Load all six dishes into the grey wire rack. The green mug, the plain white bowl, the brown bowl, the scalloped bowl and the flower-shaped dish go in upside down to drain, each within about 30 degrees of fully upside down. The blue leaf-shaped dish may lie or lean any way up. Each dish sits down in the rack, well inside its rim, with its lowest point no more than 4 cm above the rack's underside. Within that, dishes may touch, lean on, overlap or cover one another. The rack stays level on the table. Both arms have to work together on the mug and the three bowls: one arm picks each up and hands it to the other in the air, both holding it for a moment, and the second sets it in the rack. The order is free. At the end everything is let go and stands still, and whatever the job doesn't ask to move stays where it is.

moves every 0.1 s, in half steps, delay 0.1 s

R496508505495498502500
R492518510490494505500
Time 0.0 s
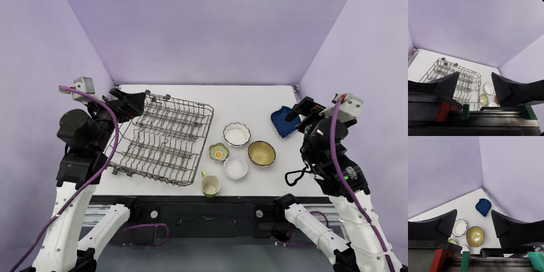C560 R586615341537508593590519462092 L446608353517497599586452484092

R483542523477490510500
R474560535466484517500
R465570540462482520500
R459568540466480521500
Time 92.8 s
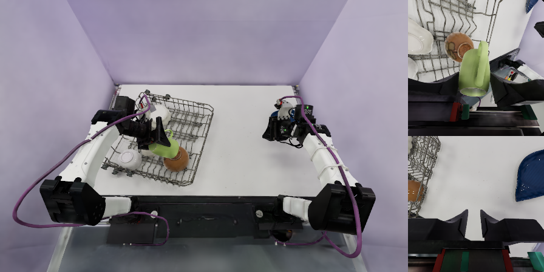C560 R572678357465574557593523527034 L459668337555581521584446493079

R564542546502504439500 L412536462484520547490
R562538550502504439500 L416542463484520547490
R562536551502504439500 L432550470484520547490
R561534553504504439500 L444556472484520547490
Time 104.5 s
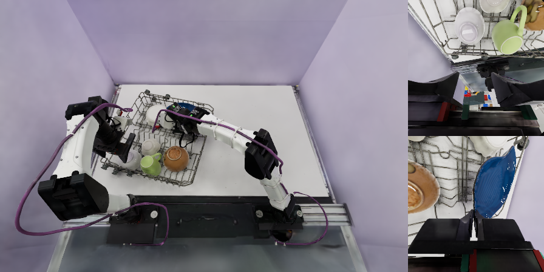C560 R480682372474583550513452587006 L414671325497600503597503475091

R493468508508502507495
R493470506506502507495
R496472505507502505495
R499474504505502504495
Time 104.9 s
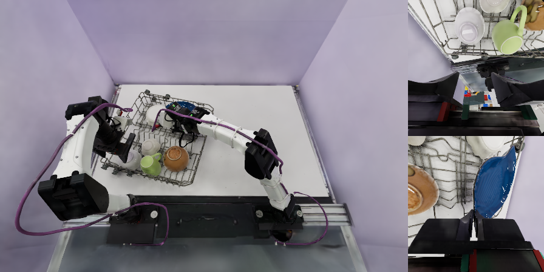C560 R480681373473582551513451586006 L414671325497600503597503475091

R499480502
R504484501
R504488500
R506492500
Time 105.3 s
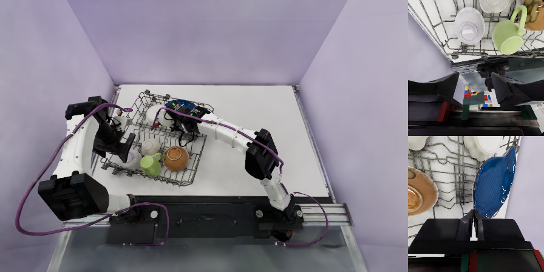C560 R479679373471580552514450585006 L414671325497600503597503475091

R504498500
R503504499
R503508499
R503510499
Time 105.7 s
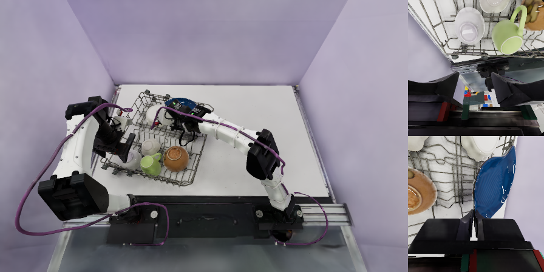C560 R479677373471580553515449585006 L414671325497600503597503475091

R503508499
R501508498
R501508496
R501508498
R501508498
R506520502
R509530505
R510560508
R510590508496500499495
R509592505
R505596504
R495596507499500502495
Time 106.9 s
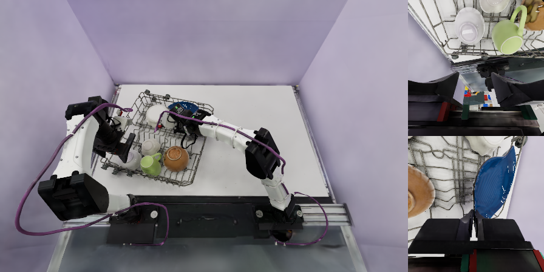C560 R482685374474581553516450585006 L414671325497600503597503475091

R492590505
R496598500
R496606500494500498495
R498604499494498498495
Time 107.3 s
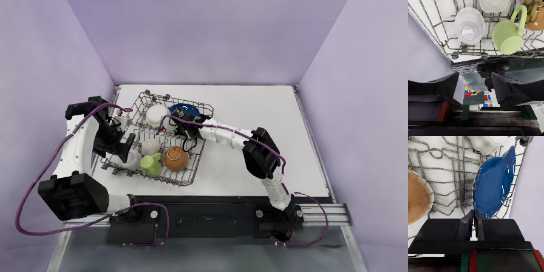C560 R481691375472579554517449584006 L414671325498600503597503475091

R501600496493498495495
R507588494491498495495
R505572493493498495495
R502562494494498498526
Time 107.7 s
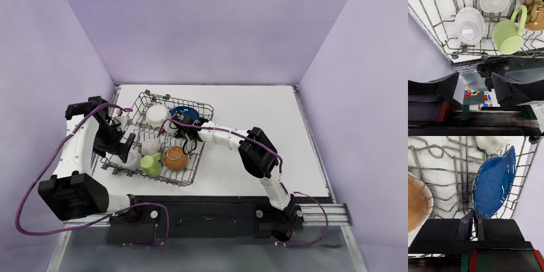C560 R481696376472579554517449584006 L414671325498600503597503475091

R503562493493498497526
R506566490491498495523
R515572482487496489500
R517564477487496489500
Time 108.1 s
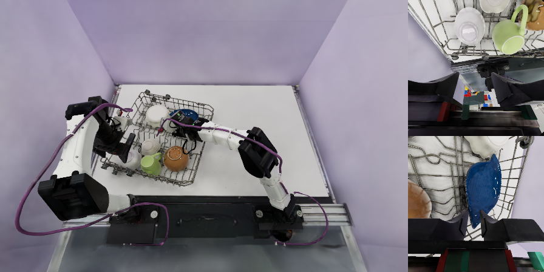C560 R479695377470577557520447582031 L413671325497600503597503475091

R517548472488496491500
R521510461488498493500
R524474454491498496500
R544438442486496497500
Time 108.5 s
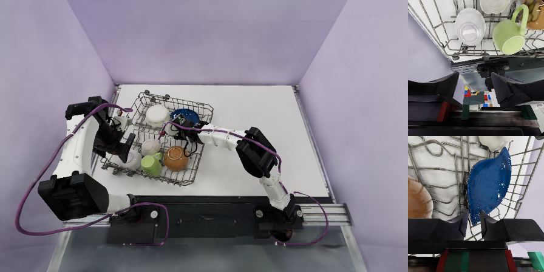C560 R481700376472579555518448583031 L413671325497600503597503475091

R564408433484496498500
R575396428479494498500
R582406426474494496500
R584440427476494491500
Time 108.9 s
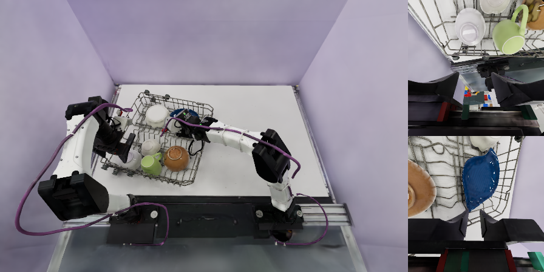C560 R486684371468576556520448583031 L413671325497600503597503475091

R584470427478496485500
R573492427483498483500
R562498432487498482500
R547500443491498484500
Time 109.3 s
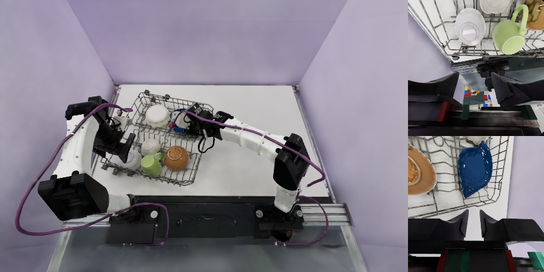C560 R495673367468577555521449583031 L413671325497600503597503475091

R538504450493498485500
R529510458491498486540
R525518462489498485540
R524520466488498487540
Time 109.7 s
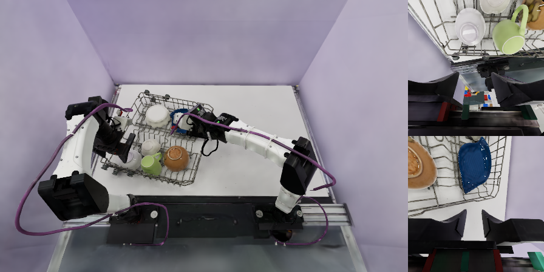C560 R498671364469576557521447582055 L413671325497600503597503475091

R522520466488498487523
R522520466488496487518
R522520466488496487508
R521520467487498489500
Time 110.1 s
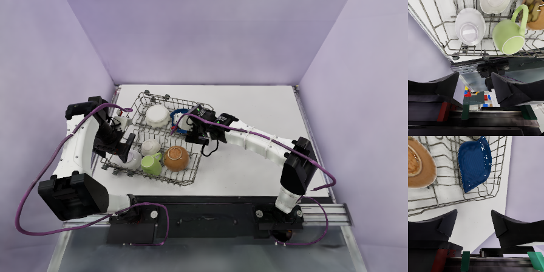C560 R499671363470577556520447583091 L413671325497600503597503475091

R516514474490498492500
R511510483491498495500
R506508490494500498500
R501506496
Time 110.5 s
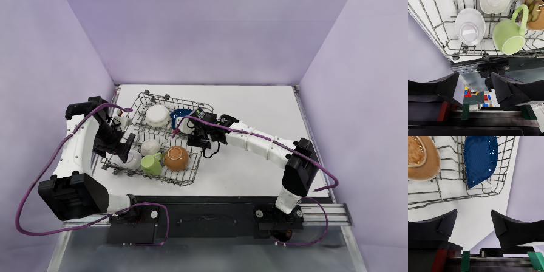C560 R501673360473580553517449585091 L413671325497600503597503475091

R496502499
R496502500
R496500500
hold
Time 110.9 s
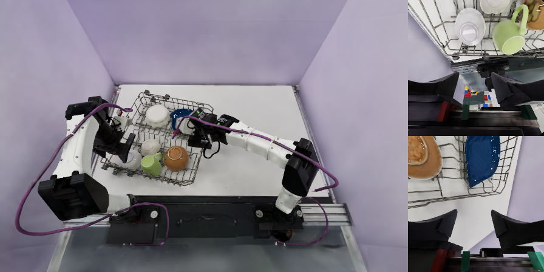C560 R501673360473581552517451585091 L413671325497600503597503475091

hold
hold
hold
hold
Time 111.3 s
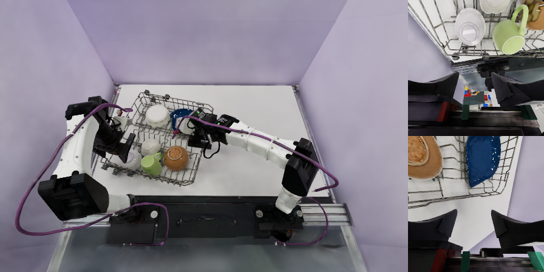C560 R501673359473581552517451585091 L413671325497600503597503475091

hold
hold
hold
hold
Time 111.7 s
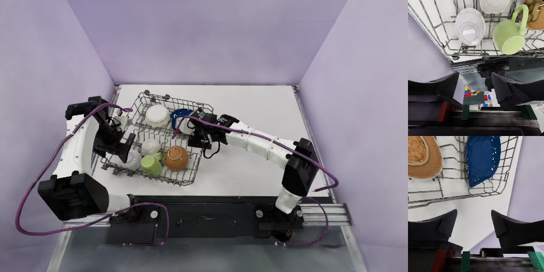C560 R501673359473581552517451585091 L413671325497600503597503475091

hold
hold
hold
hold
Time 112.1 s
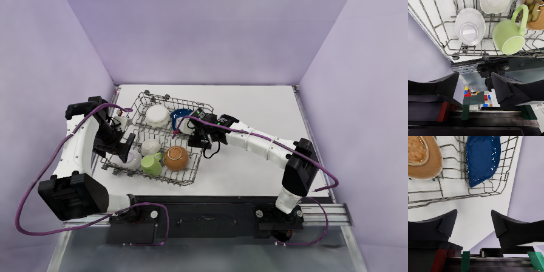C560 R501673359473581552517451585091 L413671325497600503597503475091

hold
hold
hold
hold
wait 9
done
